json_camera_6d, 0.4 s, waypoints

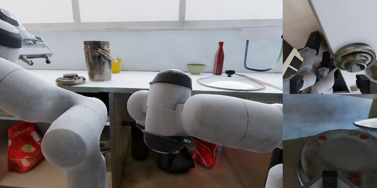R 107 102 1059, 48 24 85, 85 14 -51, 0. L -490 -154 806, 64 77 -8, 40 -25 88, 78. Camera 839, 0 -96 -26
{"right": {"position": [0.107, 0.102, 1.059], "rotation": [0.242, -0.961, 0.133, 0.846, 0.141, -0.514], "gripper": 0.000}, "left": {"position": [-0.490, -0.154, 0.806], "rotation": [-0.658, 0.592, 0.466, 0.404, -0.246, 0.881], "gripper": 0.078}}

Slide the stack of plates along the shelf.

{"right": {"position": [0.084, 0.118, 1.043], "rotation": [0.220, -0.965, 0.140, 0.865, 0.127, -0.486], "gripper": 0.000}, "left": {"position": [-0.490, -0.154, 0.806], "rotation": [-0.658, 0.592, 0.466, 0.404, -0.246, 0.881], "gripper": 0.078}}
